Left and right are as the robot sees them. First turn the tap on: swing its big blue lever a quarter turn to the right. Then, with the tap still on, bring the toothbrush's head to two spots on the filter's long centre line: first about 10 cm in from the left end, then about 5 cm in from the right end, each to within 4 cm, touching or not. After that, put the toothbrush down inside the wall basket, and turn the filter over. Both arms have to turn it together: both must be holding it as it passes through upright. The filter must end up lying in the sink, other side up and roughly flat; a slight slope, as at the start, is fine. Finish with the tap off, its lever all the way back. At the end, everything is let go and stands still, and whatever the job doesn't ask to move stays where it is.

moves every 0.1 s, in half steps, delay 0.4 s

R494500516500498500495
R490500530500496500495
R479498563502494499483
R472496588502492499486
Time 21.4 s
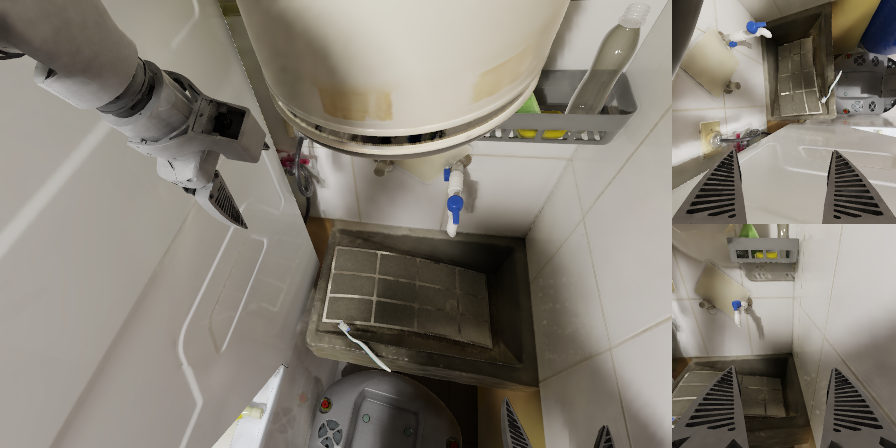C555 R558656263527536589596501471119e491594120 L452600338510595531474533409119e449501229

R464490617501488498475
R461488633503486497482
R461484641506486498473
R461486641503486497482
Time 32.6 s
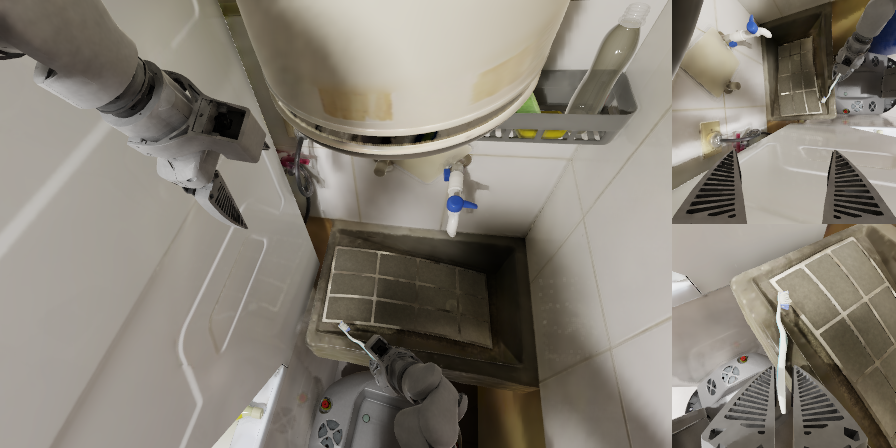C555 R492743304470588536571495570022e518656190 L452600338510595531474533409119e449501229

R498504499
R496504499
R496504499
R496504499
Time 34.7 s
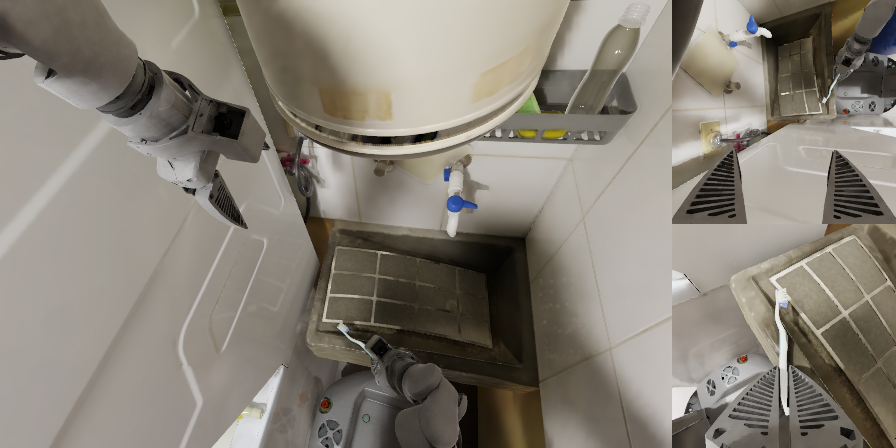C555 R491744304470588536571496570010e518656190 L452600338510595531474533409119e449501229

R495442526499506498500
R496442528502508499500
R499452525502506499500
R498474513
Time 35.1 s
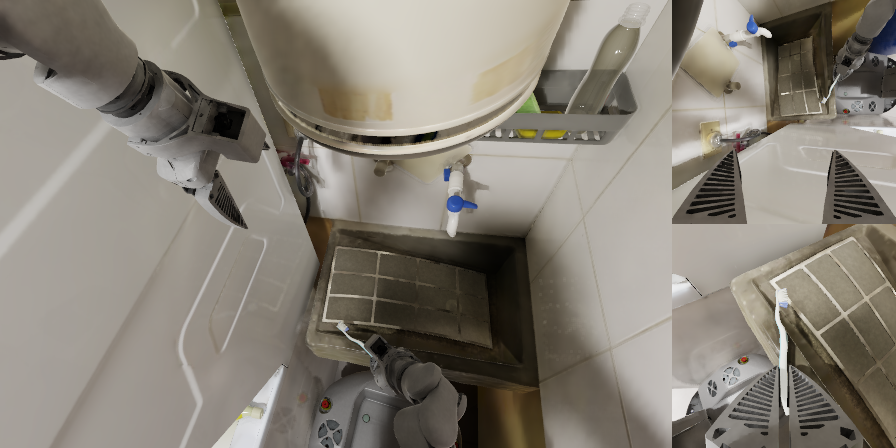C555 R491741304470589536572496569010e518656192 L452600338510595531474533409119e449501229

R501488510
R501496504
R503496503
R502498501
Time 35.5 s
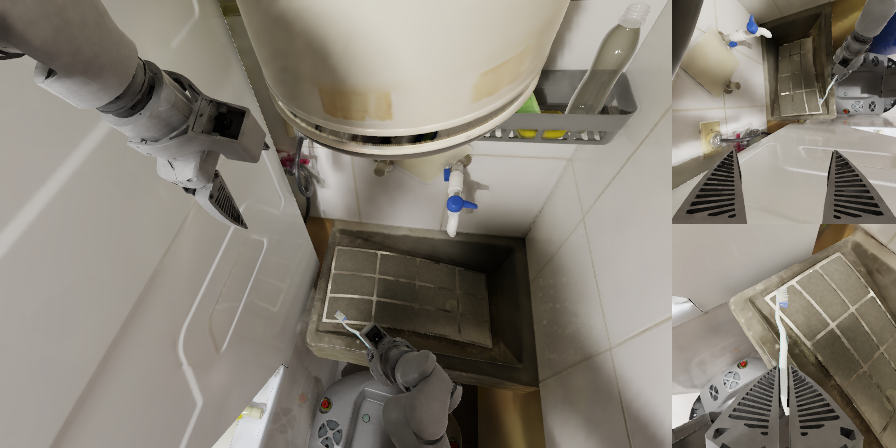C555 R490733308472588537574496567010e517656195 L452600338510595531474533409119e449501229

R503498503
hold
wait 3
R507500515503498497500
R513500529505496494500
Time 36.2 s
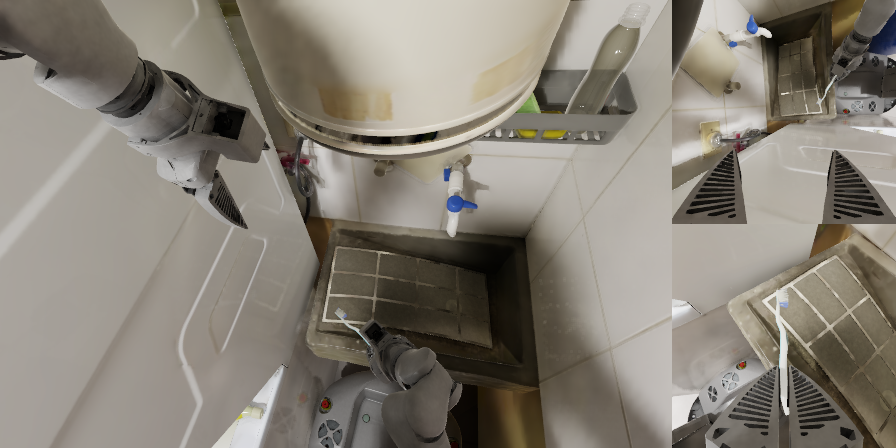C555 R490732309472588537575495566010e517656196 L452600338510595531474533409119e449501229

R527502561509492489500
R536502585512488484500
R538502599513486481500
R543504606515486481500
R540520599513488481500
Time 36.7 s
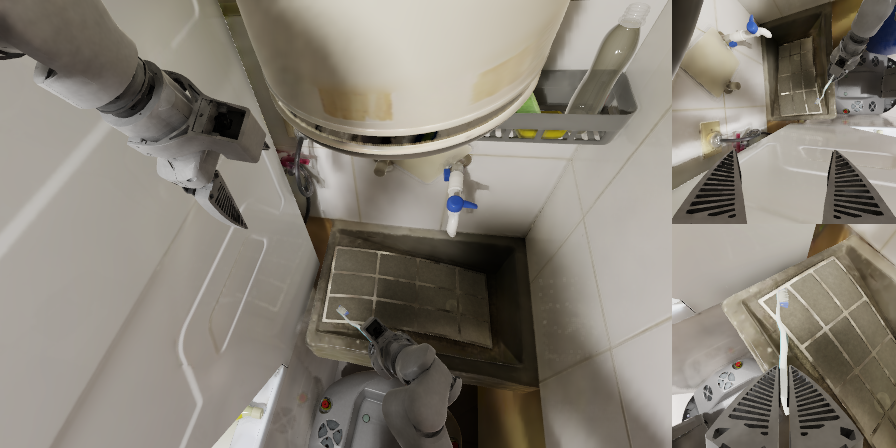C555 R492732313474589539573492568010e518656198 L452600338510595531474533409119e449501229

R537536587511492482500
R526552559509496489500
R517564537507500494500
R509552516
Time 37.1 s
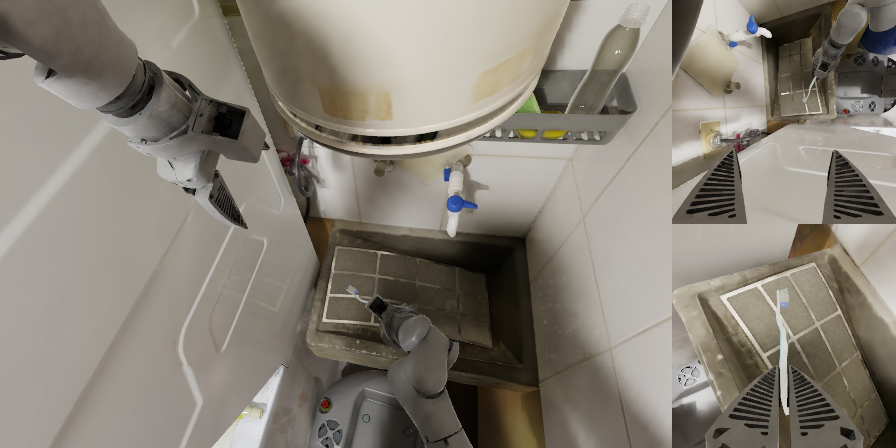C555 R502735334484588545564474573010e520653211 L452600338510595531474533409119e449501229

R500530506
R515512500500506500500
R531506493498512499500
R566512478495522497500
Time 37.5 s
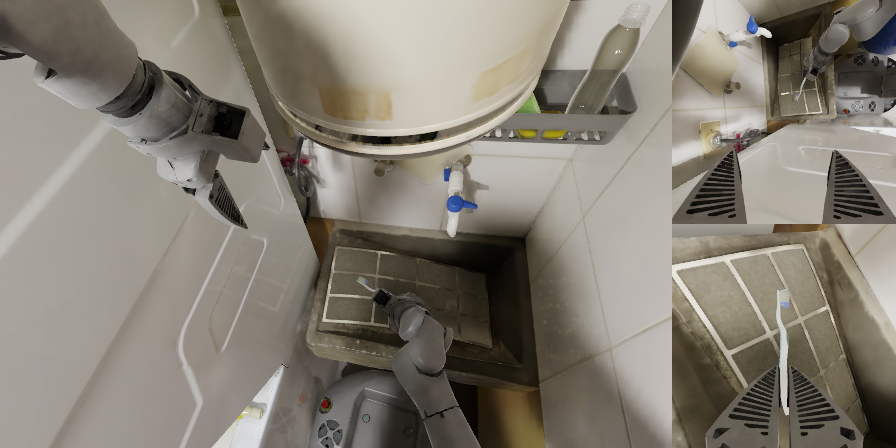C555 R507746342489587549561467572010e519651217 L452600338510595531474533409119e449501229

R596516467494532495500
R614524457493538496500
R620528453491540497500
R618532456489540497500
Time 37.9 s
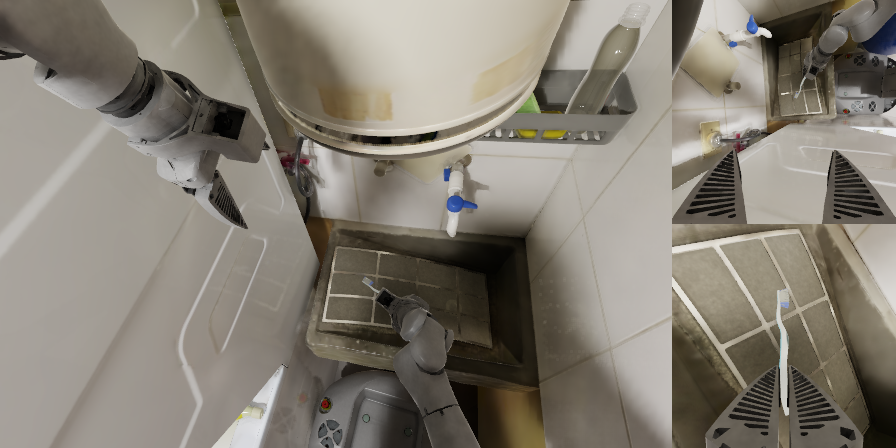C555 R514749341494587548566468567010e518651218 L452600338510595531474533409119e449501229

R613538458487538500500
R610540465489538503500
R612540468487540506500
R606540470487538506500
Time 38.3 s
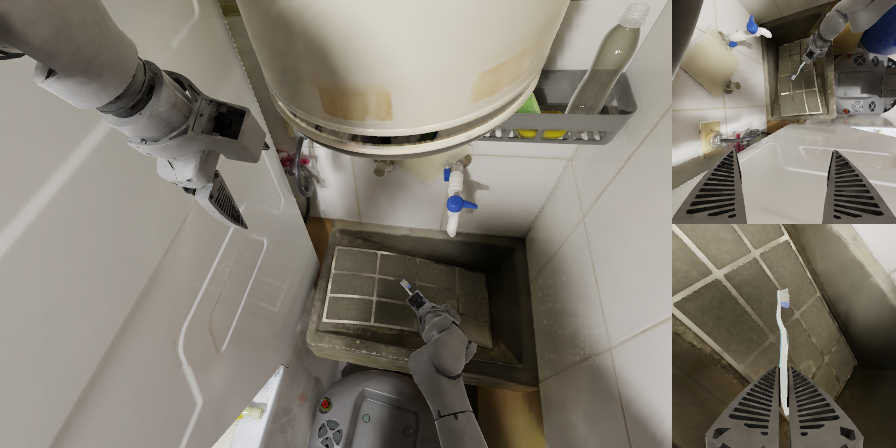C555 R539754332510590542582469548010e519651219 L452600338510595531474533409119e449501229

R599538476487534504500
R571528487490524503500
R547512503497516503500
R521504506499508502500
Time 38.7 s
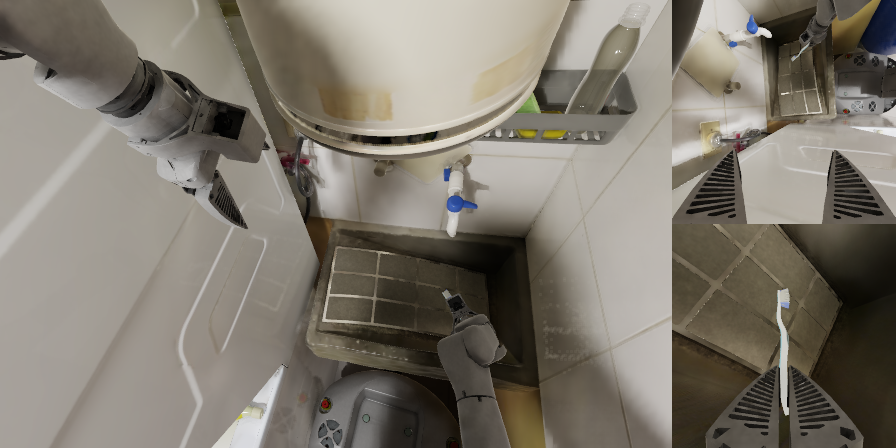C555 R560762325517594531592474529010e521647227 L452600338510595531474533409119e449501229

R506498507
R500498506
R499500504
R499500504
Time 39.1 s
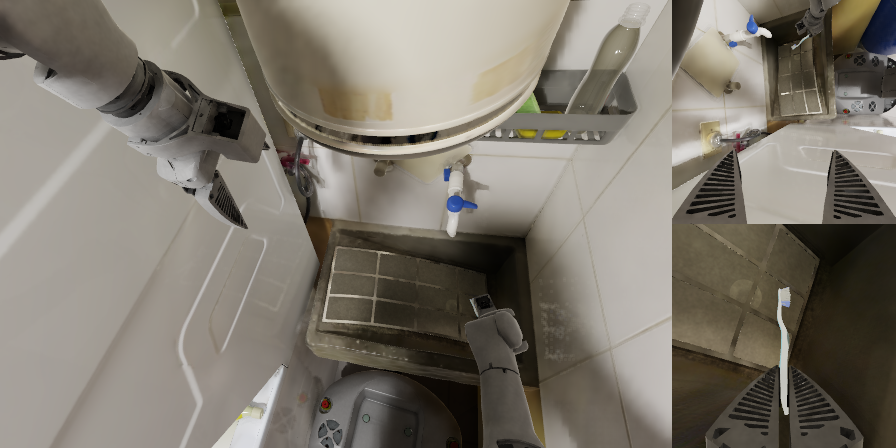C555 R574767320519596521596477515010e526639240 L452600338510595531474533409119e449501229

R499500504
hold
hold
hold
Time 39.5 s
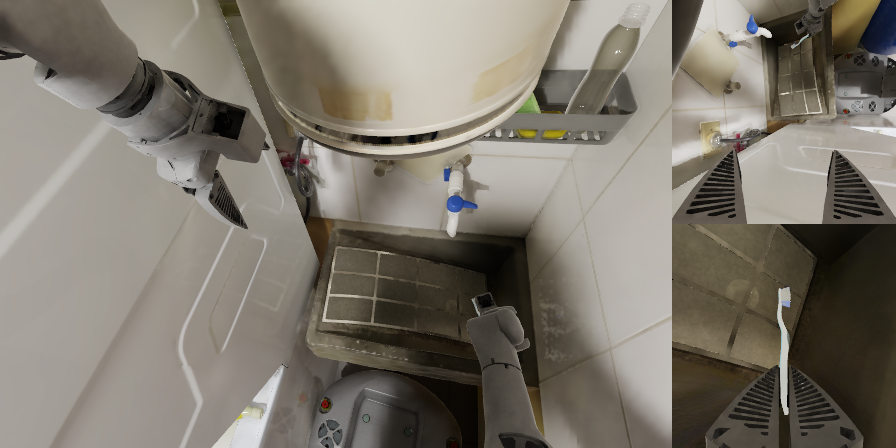C555 R575767321519596521596478515010e527638241 L452600338510595531474533409119e449501229

hold
R499484502503500495500
R498470507508500491500
R489446503511498482500
R486422502513498473500 Le485492498
R480398504517496468500 L500504500e483492499
R483382505521494465500 L501504502
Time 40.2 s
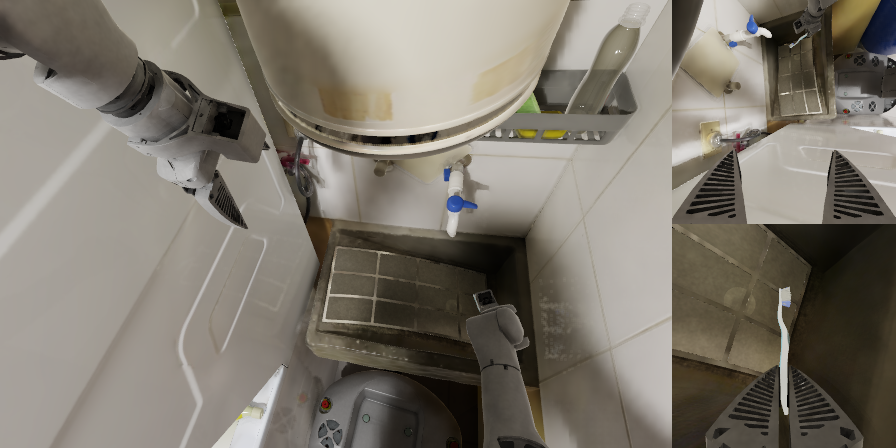C555 R575763324522594525596474514010e524641237 L452600338510595531474533409119e449501229

R485376498522490462500 L501526498
R488374493522486462500 L501546496
R495374485519480461500 L502576491496500501490
R502374479519478461500 L503598489496500501490
